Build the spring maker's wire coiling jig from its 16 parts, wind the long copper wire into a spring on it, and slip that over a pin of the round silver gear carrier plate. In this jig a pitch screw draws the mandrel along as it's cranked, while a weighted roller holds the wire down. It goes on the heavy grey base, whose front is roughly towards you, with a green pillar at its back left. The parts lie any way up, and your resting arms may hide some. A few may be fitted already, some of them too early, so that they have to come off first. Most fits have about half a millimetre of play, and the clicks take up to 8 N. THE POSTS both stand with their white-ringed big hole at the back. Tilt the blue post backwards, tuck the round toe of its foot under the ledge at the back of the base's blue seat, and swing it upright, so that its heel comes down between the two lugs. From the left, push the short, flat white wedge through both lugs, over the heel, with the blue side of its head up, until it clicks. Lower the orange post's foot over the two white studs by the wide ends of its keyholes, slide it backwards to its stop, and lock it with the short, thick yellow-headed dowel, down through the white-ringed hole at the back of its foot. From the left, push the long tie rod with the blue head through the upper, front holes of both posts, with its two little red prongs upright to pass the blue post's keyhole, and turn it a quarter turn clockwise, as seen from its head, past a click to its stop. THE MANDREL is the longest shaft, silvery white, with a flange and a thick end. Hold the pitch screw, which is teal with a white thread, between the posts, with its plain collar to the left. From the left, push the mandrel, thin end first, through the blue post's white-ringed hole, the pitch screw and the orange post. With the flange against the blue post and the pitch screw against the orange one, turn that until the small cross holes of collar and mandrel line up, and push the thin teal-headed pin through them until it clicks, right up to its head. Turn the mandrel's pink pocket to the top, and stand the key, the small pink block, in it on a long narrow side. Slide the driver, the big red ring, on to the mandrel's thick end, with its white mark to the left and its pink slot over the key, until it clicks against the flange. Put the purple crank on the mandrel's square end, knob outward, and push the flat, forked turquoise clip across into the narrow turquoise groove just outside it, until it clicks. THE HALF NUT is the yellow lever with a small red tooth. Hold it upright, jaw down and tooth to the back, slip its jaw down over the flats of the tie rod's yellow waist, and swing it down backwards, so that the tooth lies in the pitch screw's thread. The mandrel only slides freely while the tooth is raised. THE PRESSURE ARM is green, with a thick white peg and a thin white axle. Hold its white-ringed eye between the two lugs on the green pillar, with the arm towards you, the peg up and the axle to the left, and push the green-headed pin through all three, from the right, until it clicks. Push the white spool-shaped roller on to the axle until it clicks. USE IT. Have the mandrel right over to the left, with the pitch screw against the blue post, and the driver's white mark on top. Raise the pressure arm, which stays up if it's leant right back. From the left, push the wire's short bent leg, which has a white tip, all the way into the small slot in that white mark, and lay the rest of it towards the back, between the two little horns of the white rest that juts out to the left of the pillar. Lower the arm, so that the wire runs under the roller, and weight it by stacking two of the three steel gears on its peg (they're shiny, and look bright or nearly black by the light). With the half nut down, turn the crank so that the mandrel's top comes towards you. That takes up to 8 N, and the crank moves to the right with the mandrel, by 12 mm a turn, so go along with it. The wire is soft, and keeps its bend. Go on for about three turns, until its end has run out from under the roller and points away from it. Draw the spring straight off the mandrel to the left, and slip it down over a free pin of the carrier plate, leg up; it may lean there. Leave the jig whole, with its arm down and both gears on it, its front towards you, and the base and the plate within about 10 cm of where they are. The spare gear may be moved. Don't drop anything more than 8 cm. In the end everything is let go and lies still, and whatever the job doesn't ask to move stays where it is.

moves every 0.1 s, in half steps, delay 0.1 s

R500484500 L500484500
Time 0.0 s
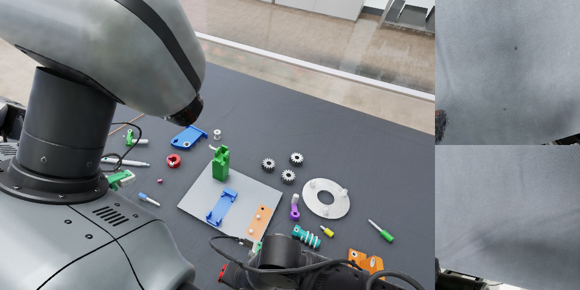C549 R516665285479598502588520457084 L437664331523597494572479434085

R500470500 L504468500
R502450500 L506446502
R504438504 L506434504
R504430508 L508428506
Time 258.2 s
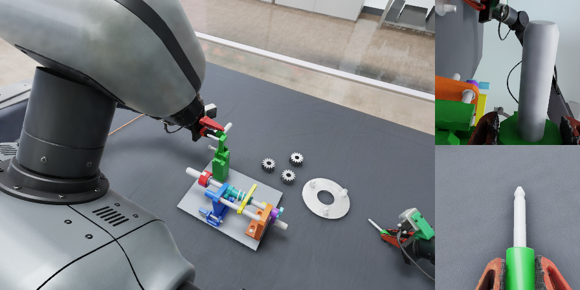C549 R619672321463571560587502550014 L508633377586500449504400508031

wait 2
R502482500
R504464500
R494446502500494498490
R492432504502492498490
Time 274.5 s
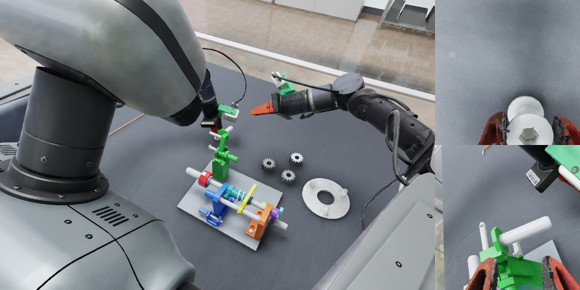C549 R529620384417550526556567549022 L505667411525597492471500404023

L486444504468472493490
L480442496456464491490
L470444487448458489490
L465448479442454489490
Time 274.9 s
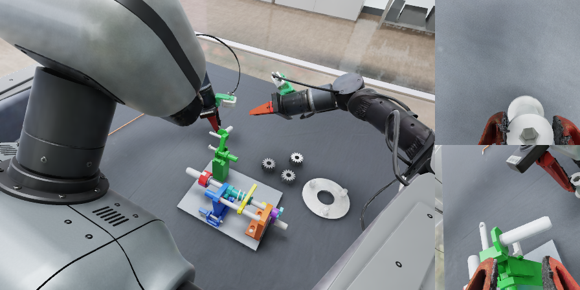C549 R529620384417550526556567549022 L504658408532592476486479403023

L459450477438452488490
L459452475438452486490
L459458471438452486490
L455464467438452488490
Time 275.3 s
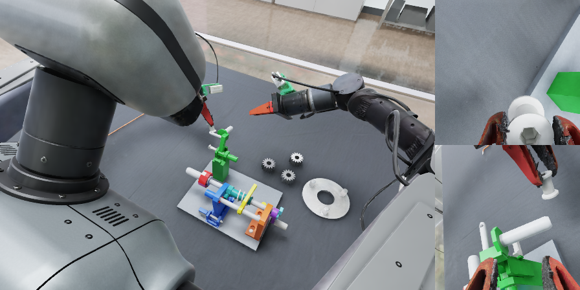C549 R529620384417550526556567549022 L498646402554569453515436424023

L457464467438454488490
L459466465438454488490
L463468465438452488490
L465470461438454488490
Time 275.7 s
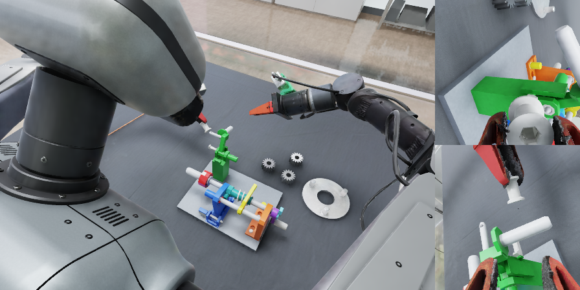C549 R529620384417550526556567549022 L493639395576542450527410466023

L473476461440456489490
L483478462444458489490
L493486466454468491490
L501488470462476493490
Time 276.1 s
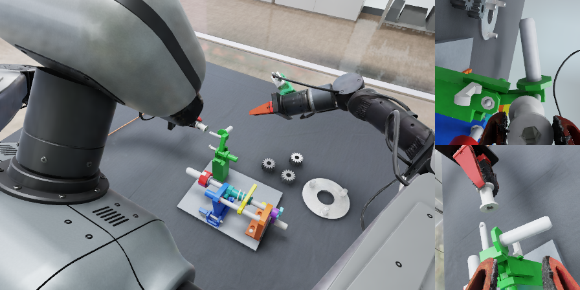C549 R529620384417550526556567549022 L491634389592517465522403512023

L509490476476484493490
L513492478484492496490
L506494488492498498490
L504492492
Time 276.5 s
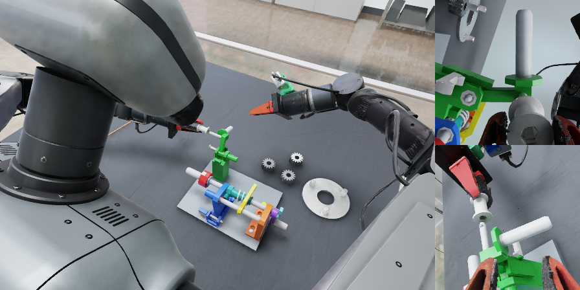C549 R529620384417550526556567549022 L492634386596510473517406528023

L500492494
L500492494
L500492494
L500490494
L500492498
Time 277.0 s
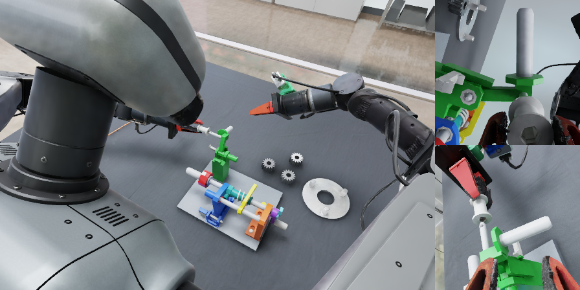C549 R529620384417550526556567549022 L492634385596509473517406529023

L502494500
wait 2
L502498502498500502490
L504496504498498504490
L508496502
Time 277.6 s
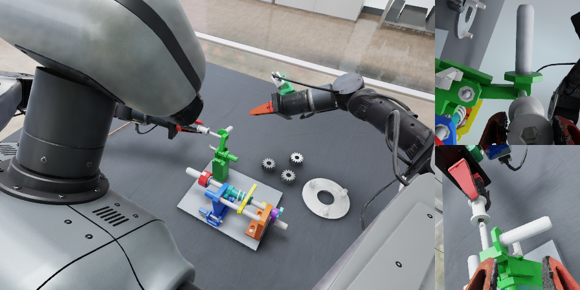C549 R529620384417550526556567549022 L492634385596509473518407531023

L510494498
L510498496
L510498496
L508498498
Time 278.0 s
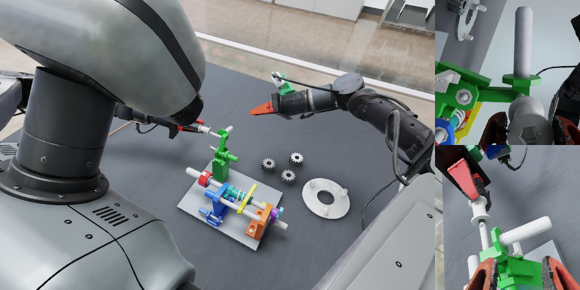C549 R529620384417550526556567549022 L493633385596510474518407531023

L506498498
L504498500
L504498500
L504498500
L504498500
L504498500
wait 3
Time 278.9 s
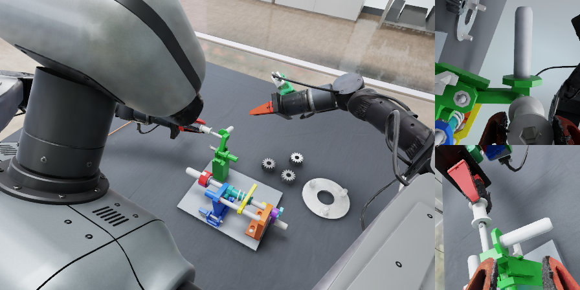C549 R529620384417550526556567549022 L494633384596510474518407530023

L508500496
L516504492500502500490
L524500485500504498490
L531496479
L533496477
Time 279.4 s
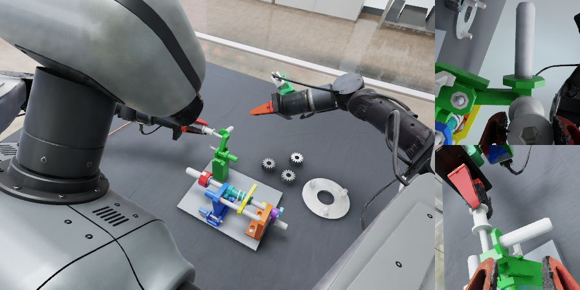C549 R529620384417550526556567549022 L496633383596510473518406530023

L530498481
L528498483
L528498483
L529494477496504498490
